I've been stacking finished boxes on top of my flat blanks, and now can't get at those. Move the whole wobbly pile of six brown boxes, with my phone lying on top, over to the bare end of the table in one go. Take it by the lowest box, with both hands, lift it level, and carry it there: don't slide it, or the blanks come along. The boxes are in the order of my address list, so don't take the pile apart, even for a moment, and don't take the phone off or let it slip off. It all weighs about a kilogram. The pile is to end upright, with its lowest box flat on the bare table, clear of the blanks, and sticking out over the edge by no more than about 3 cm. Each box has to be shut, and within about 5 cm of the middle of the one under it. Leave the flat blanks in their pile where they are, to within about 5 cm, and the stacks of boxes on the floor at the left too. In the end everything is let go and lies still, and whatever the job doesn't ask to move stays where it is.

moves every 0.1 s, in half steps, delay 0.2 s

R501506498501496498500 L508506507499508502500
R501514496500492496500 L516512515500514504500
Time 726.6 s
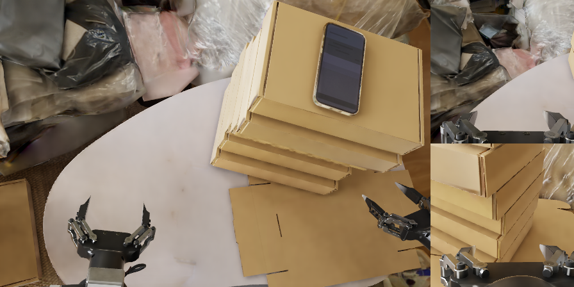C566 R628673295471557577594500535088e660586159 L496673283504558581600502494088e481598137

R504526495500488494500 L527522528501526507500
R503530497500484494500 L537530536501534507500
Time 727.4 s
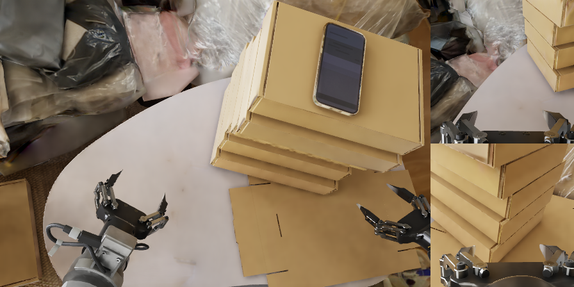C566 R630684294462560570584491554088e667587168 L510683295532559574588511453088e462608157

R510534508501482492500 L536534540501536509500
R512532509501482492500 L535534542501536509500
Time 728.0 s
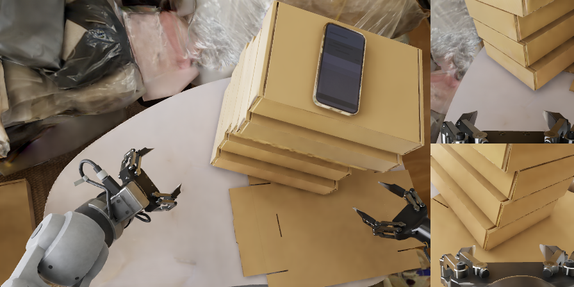C566 R632694297455564563571483568088e672590179 L522693307553561559562519424088e454616182

R509534514499484491500 L534532544501536509500
R506530513499484491500 L531532540501532507500
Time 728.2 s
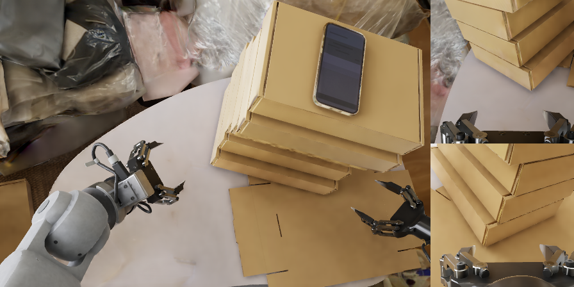C566 R633697298453565560566481573088e673591182 L525696310558564551551521417088e453618191

R504518510500490494500 L519522527500520504500
R503514508501492496500 L513520520500516506500
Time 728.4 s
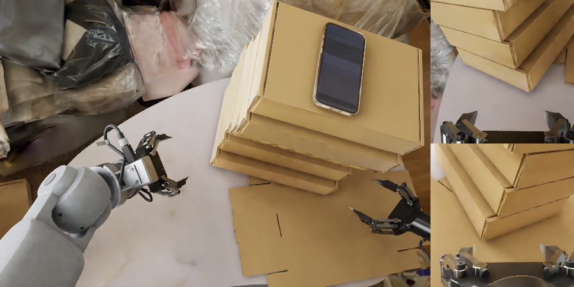C566 R633700299452566557561479576088e674593186 L529699314562565544540523411088e453620199

R500516506501492496500 L517518516500518506500
R503514508500492496500 L520514521501516503500
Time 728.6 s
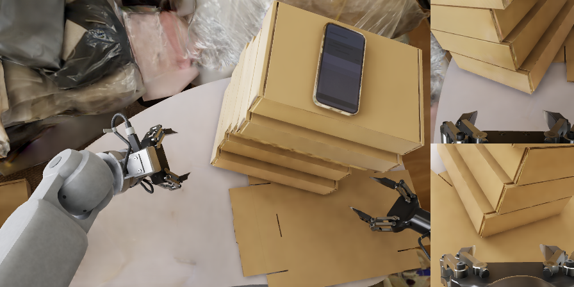C566 R633701300451567556559478578088e674594188 L530701316563566541534523409088e454620205

R500510506499492497500 L513514516499512502500
R501508507 L509514510499510504500
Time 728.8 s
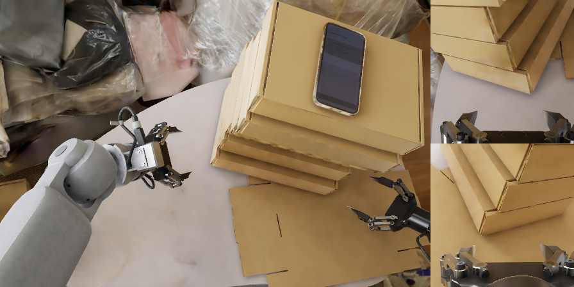C566 R633703301450567555556477579088e674595190 L532702318565566537529524407088e455621209

R500508504501496498500 L509510510501510503500
R501508503501496498500 L509508510501508503500
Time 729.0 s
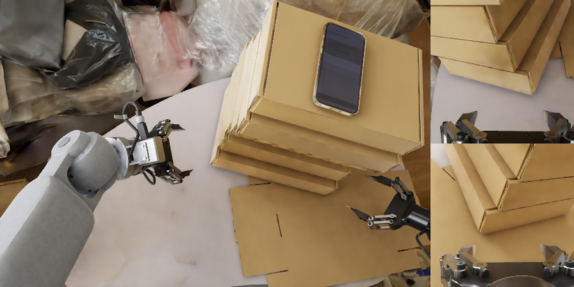C566 R634703302450568554555477580088e674595191 L533703319565567535525524406088e456621212

R499508504501496498500 L508510507499508502500
R500508504499496497500 L510508508499510502500
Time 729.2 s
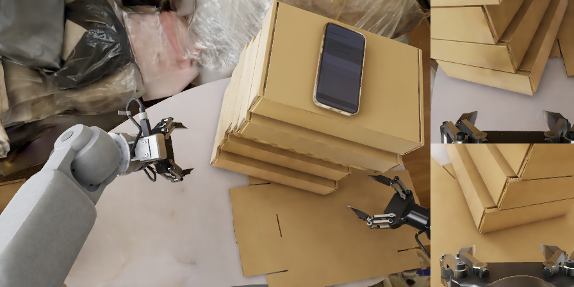C566 R634704302449568553553476581088e674596192 L534704320566568533522525406088e456621214

R499506502 L506508507499506502500
L502504505
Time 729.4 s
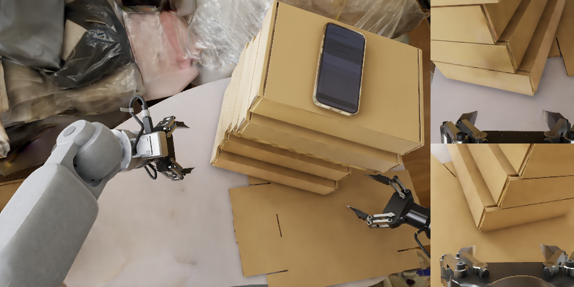C566 R633705302449568552552476582088e674596192 L535705320567568531519525405088e457622217

L503504499
hold
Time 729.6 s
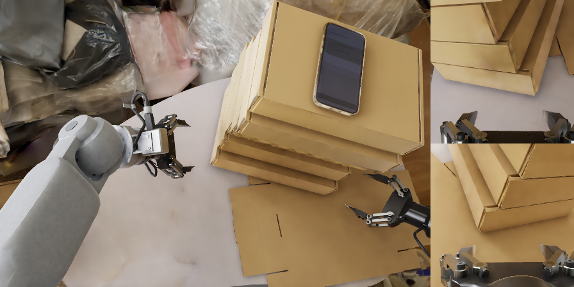C566 R633705302449569552552476582088e674596193 L535705321567568530518525405088e457622218

hold
hold
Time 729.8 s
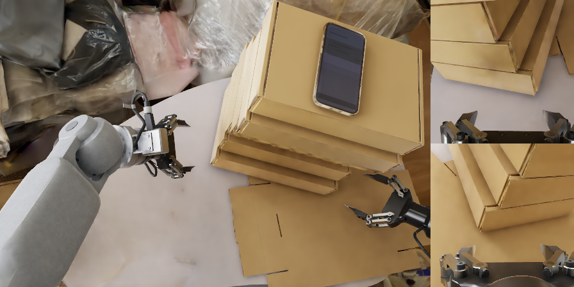C566 R633705302449569552552476582088e674597193 L535705321567568530518525405088e458622218

hold
R486504503 L516504498
R472508506 L529508497
R455508514 L548510498
R449508519 L552512499500502500500
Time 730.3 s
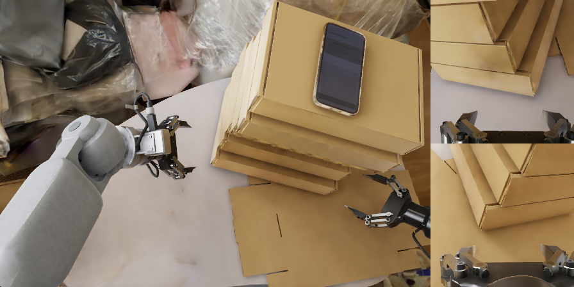C566 R632706303450569552551476582088e673598193 L538706321567568530518525405088e459623218

R450504523 L555508503
R452502524 L550504509
